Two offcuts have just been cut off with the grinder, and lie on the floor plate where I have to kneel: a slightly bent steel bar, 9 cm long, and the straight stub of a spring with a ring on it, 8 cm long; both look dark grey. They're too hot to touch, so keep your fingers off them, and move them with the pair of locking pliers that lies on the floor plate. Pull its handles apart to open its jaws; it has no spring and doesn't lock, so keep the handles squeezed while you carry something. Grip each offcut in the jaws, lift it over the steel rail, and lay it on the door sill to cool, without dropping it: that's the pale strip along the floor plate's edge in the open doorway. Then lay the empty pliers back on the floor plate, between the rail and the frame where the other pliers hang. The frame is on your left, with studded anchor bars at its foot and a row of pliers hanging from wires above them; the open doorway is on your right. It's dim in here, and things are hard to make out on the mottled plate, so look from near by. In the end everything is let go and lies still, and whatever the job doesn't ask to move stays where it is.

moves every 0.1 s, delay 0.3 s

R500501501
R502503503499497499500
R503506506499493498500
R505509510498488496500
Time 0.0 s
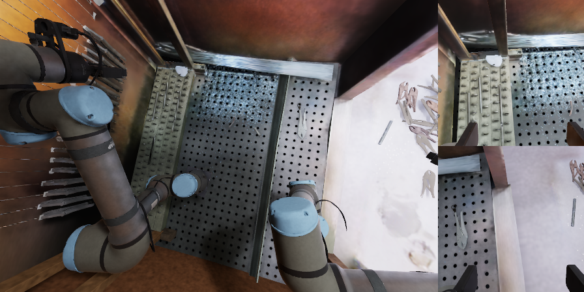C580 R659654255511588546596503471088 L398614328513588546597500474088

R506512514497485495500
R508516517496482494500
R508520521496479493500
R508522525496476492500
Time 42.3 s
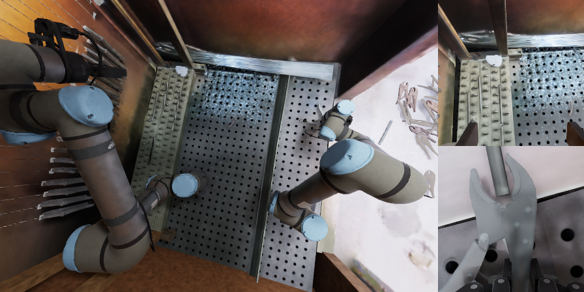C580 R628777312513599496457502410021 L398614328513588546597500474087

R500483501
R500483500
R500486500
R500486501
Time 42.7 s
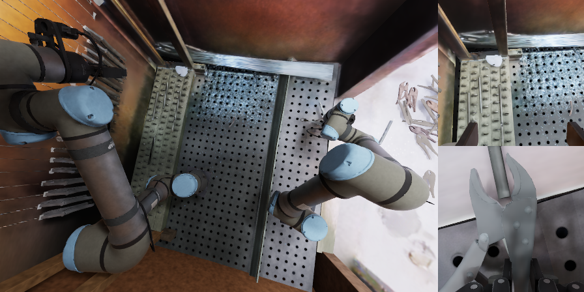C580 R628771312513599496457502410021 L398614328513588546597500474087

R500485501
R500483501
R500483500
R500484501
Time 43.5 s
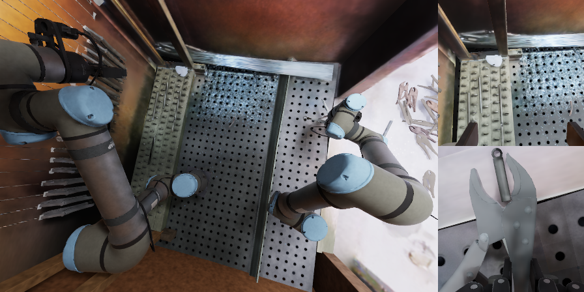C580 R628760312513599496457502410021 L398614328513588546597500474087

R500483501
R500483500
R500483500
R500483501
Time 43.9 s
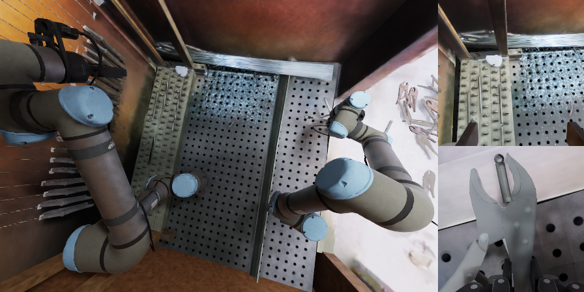C580 R628755312513599496457502410021 L398614328513588546597500474087

R500486501
R500487501
R500487500
R501490501
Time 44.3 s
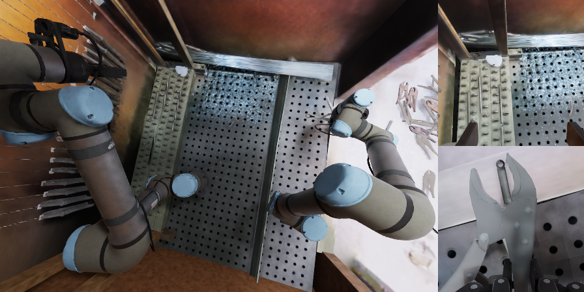C580 R628749312513599496457502410021 L398614328513588546597500474087

R500496501
hold
hold
hold
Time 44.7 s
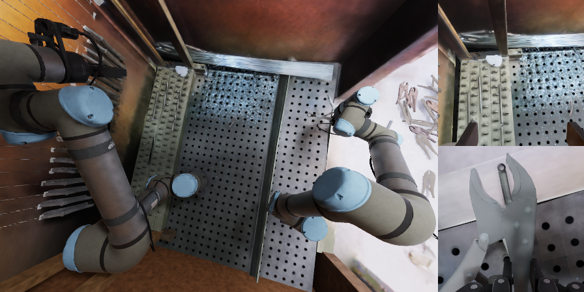C580 R628745312513599496457502410021 L398614328513588546597500474087

R494502504500499500490
R476505514501495501490
R448511527501489502490
R418517538500483503490
R391522541499478503490
R368526538499474503490
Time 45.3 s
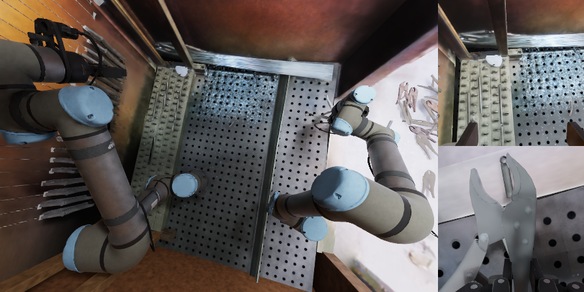C580 R623746315513599497461502408021 L398614328513588546597500474087

R348531528499472504490
R399521514500482503490
R391522503499481503490
R371526492499477503490
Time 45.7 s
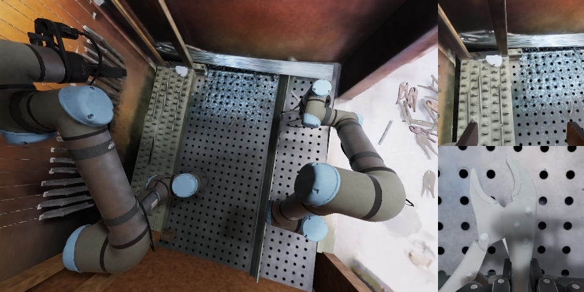C580 R582754330509600499488501401021 L398614328513588546597500474087

R385523491499479502490
R392524478499481502490
R382526465498479502490
R395524467498481503490
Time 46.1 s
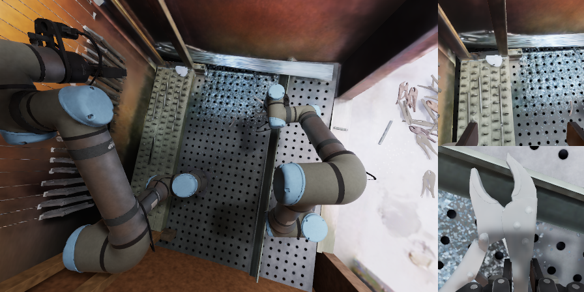C580 R536763331505600500516500401021 L398614328513588546597500474087

R410522462498483502490
R410522454499483502490
R390527438498479502490
R422521449498485501490
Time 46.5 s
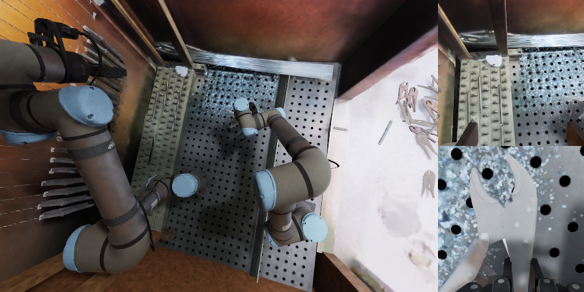C580 R499771321503600500539499408021 L398614328513588546597500474087

R453514467499490500490
R481506485499496500490
R496502497
hold
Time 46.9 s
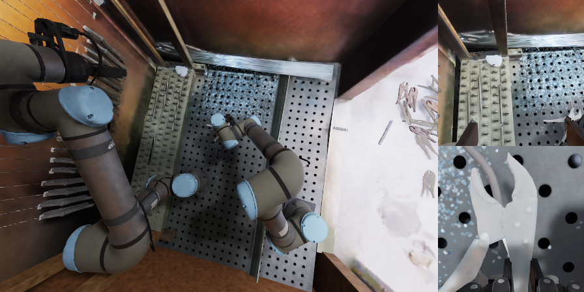C580 R466779302501600498558498419021 L398614328513588546597500474087

hold
hold
hold
R501506500
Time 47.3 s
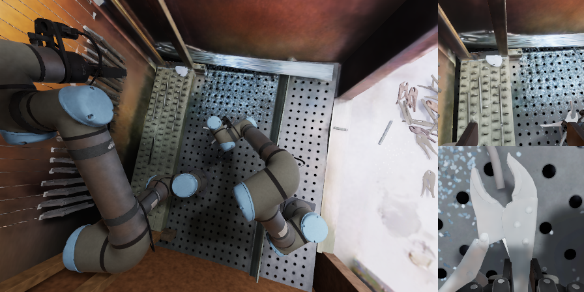C580 R463780300501600497560497420021 L398614328513588546597500474087

R501512501500499500490
R502516502
R502517501500498500490
R501514501
R500512500
R500510500
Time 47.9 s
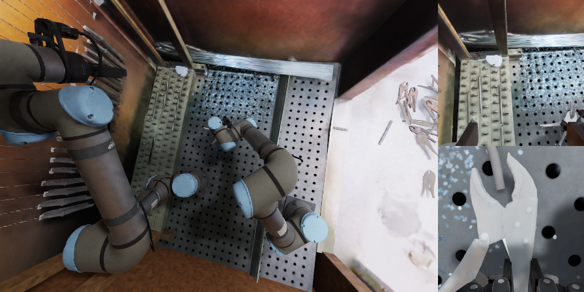C580 R464784300501600497561497420021 L398614328513588546597500474087

R500508500
R500506500
R500504500
R500503500
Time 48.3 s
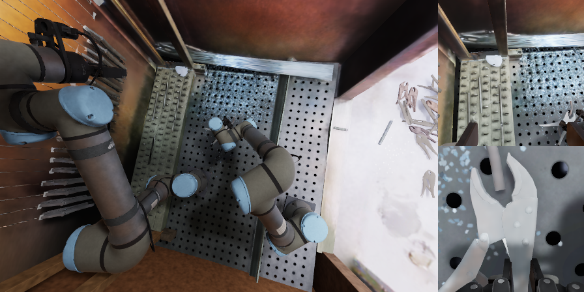C580 R464789300501600497561497421021 L398614328513588546597500474087

hold
R500500500500500500514
R500500500500500500512
R500500500500500500512
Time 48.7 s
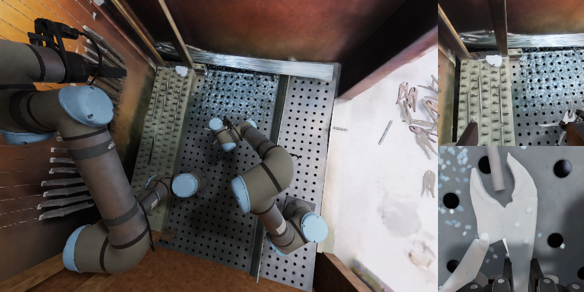C580 R464790301501600497561497421021 L398614328513588546597500474087

R500500500500500500506
hold
hold
hold
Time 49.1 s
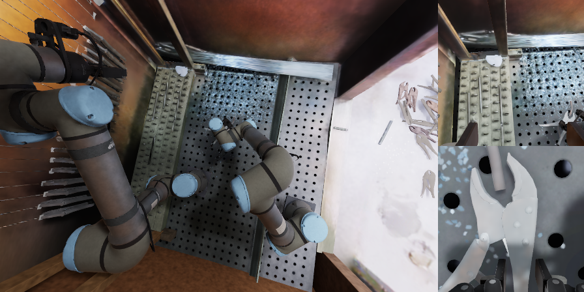C580 R464790301501600497561497421033 L398614328513588546597500474087

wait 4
R500496500
R500492500
R500489501
R500490503500501500500
R500493508500501500540
R500495513500500500540
R500499515500499500540
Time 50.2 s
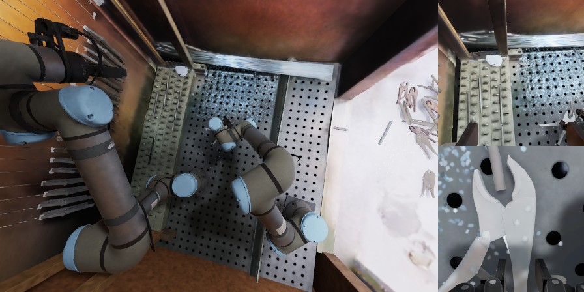C580 R464788301501600497561497421033 L398614328513588546597500474087

R501503515500498500540
R502504511500499500529
R501507507500499500515
R501509504
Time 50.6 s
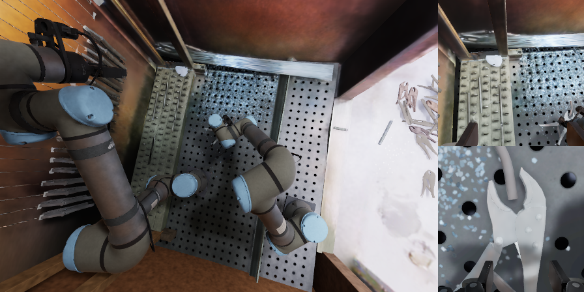C580 R464786305501600497561497421066 L398614328513588546597500474087

R500512502
R500512501
R500511500
R500509500
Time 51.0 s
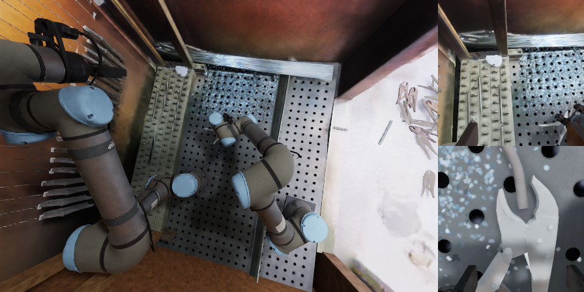C580 R464789308501600497562498422088 L398614328513588546597500474087

R500505499500499500488
R501503499500499500488
R501501498500500500481
R502501498500500500492
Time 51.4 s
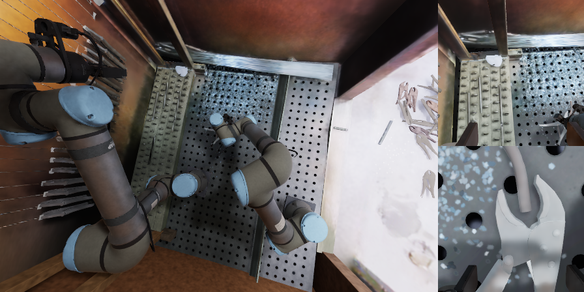C580 R464792308501600498562498422088 L398614328513588546597500474087

R501500498500500500484
R501500499500500500490
R500499499500500500460
R500499499499500500460
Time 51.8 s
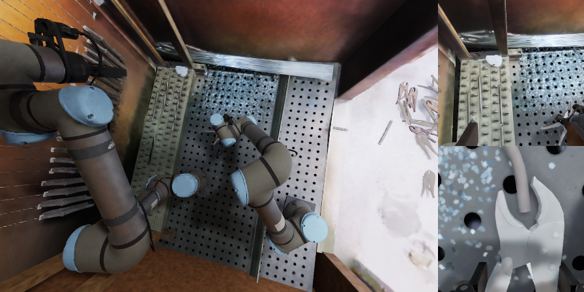C580 R464793308501600498562498422069 L398614328513588546597500474087

R500499499499500500460
R500499499500500500460
R500496500
R500493500
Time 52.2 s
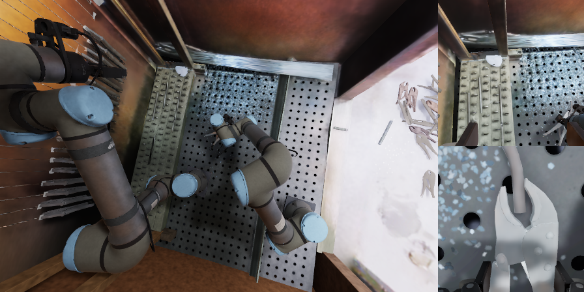C580 R464793308501600497563498422063 L398614328513588546597500474087

R500487501
R500484501
R500485501
R499485501
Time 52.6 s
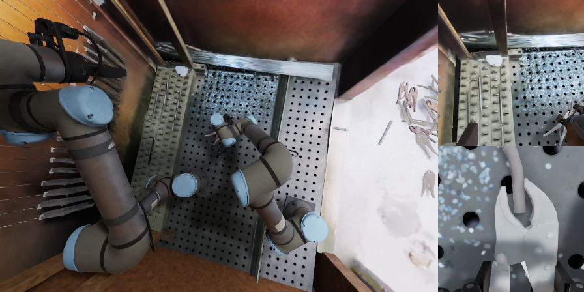C580 R465791307501600498562498422063 L398614328513588546597500474087

R499484501
R499482501
R499482501
R500483501
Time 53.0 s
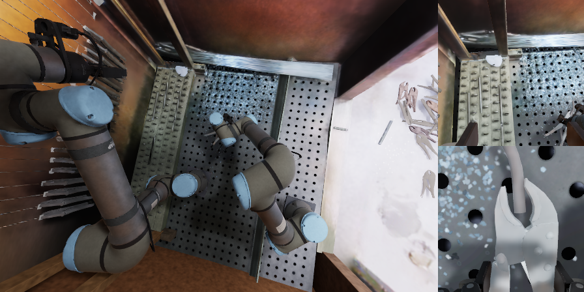C580 R465786307501600497562498422063 L398614328513588546597500474087

R500482501
R500482501
R499482501
R499482501
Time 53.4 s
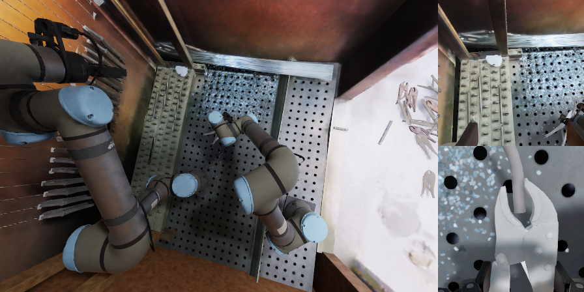C580 R465781307501600498562498422063 L398614328513588546597500474087

R499482502
R499483502
R499484502
R499489502
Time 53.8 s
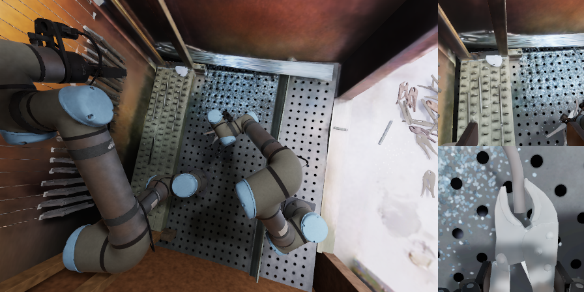C580 R465775307501600497562497422063 L398614328513588546597500474087

R499494501
R499498501
R499498501
R500498501
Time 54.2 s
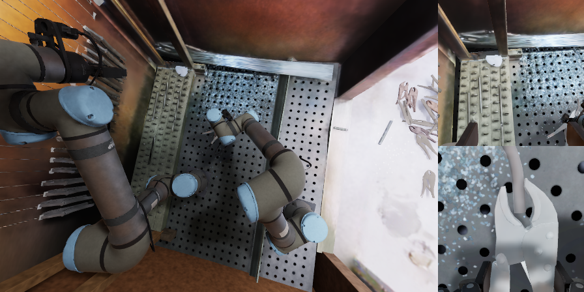C580 R465771307501600497562497422063 L398614328513588546597500474087

R500498501
R500498501
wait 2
R506499504500501500490
R524497514500505499490
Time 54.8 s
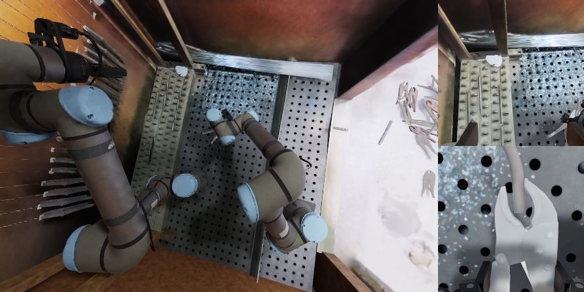C580 R465770307501600498562498422063 L398614328513588546597500474087

R551495527501509499490
R580493537501515498490
R605491541502519499490
R626489539502522498490
R643488531503525498490
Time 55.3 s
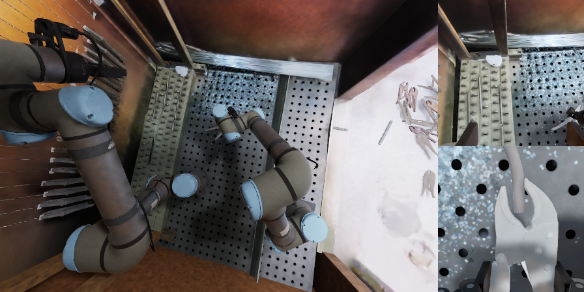C580 R476769314501600498556498417063 L398614328513588546597500474087

R653488520502527497490
R659489504502529497490
R600493498501518498490
R599493486501518497490
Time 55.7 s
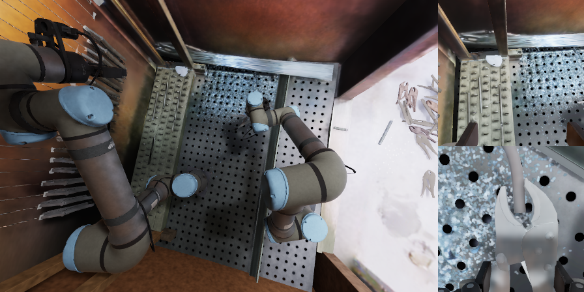C580 R524765327504600500530499405063 L398614328513588546597500474087

R608493475501521497490
R644491458501529496490
R624493449501527497490
R607494444500524497490
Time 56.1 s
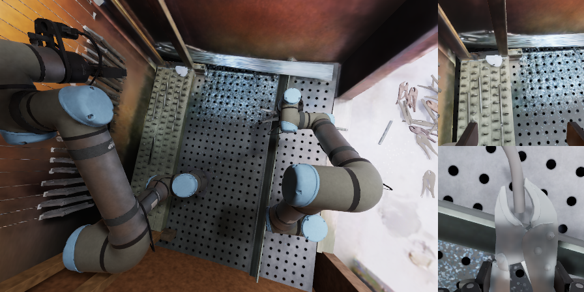C580 R567762325507600500503500400063 L398614328513588546597500474087

R588495444500521497490
R568496450500518497490
R548498460500514498490
R527499475500508499490
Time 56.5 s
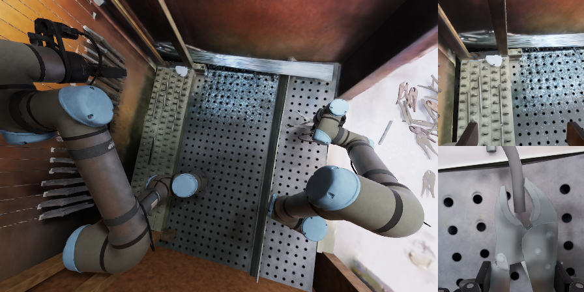C580 R612759306512599498469502405063 L398614328513588546597500474087

R511500489500503500490
R502500497
hold
hold
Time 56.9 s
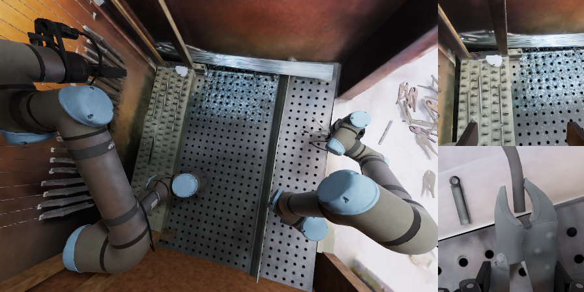C580 R629758293513599496455503411063 L398614328513588546597500474087

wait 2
R500507500
R500513500
R500517500
R500517500
R500517500500501500490
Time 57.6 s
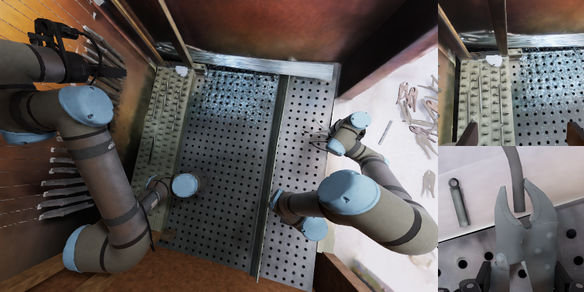C580 R629759292513599496455503411063 L398614328513588546597500474087

R500517500
R500517500
R500517500
R500517500
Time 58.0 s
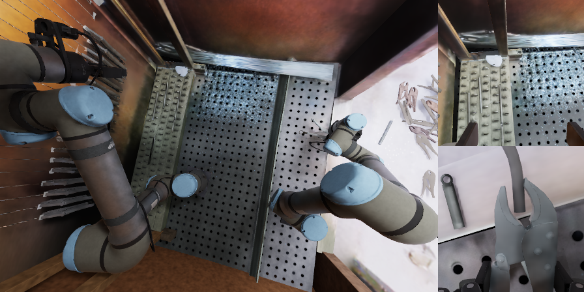C580 R629765293513599496454503411063 L398614328513588546597500474087

R499517500500501500490
R499517500
R499518500
R500517500
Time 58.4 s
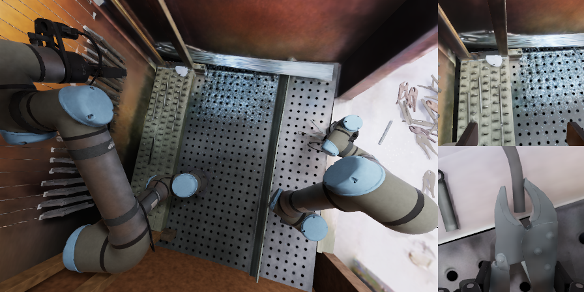C580 R629771293513599496454503411063 L398614328513588546597500474087

R500517500500501500490
R500515500
R499514500
R499511500
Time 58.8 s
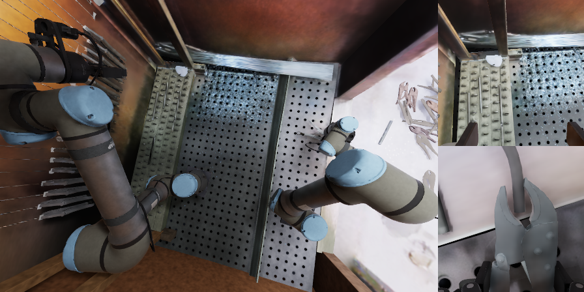C580 R629777293513599496453503412063 L398614328513588546597500474087

R499509500
R500506500
R500505500
R500503500
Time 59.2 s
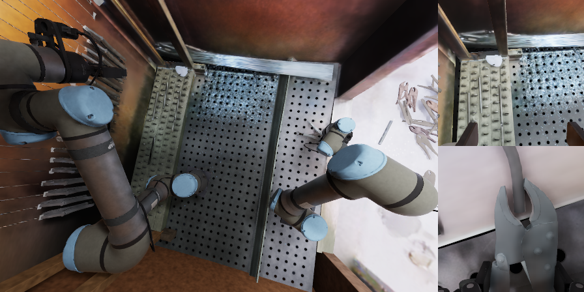C580 R629781293513599496453503412063 L398614328513588546597500474087

hold
R500501500500500500517
R500501500500500500517
R500501500500500500517
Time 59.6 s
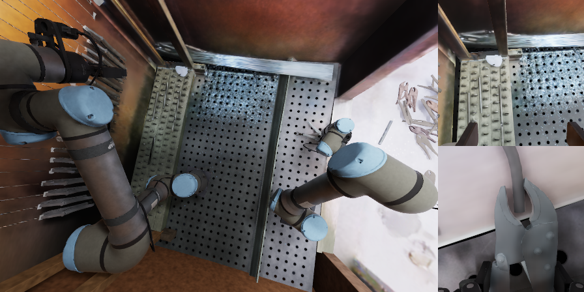C580 R629782293513599496453503412063 L398614328513588546597500474087

R500500500499500500514
hold
hold
hold
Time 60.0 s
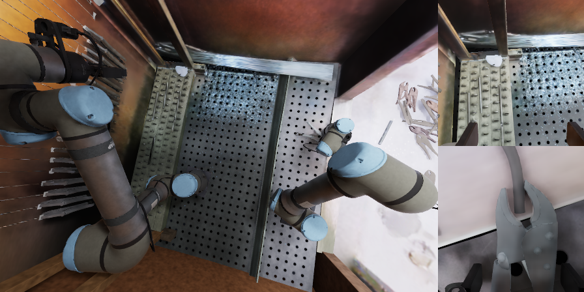C580 R629783293513599496453503412080 L398614328513588546597500474087

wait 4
R500495500
R500489500
R495488503501502500500
R490491505501504500500
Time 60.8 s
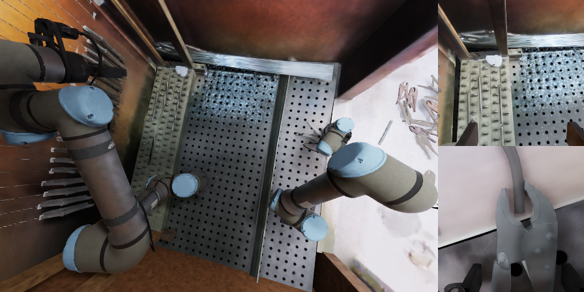C580 R629783293513599495453502412080 L398614328513588546597500474087

R486494507501506500500
R487493507501505499500
R491494506501504499500
R491497507501502500460
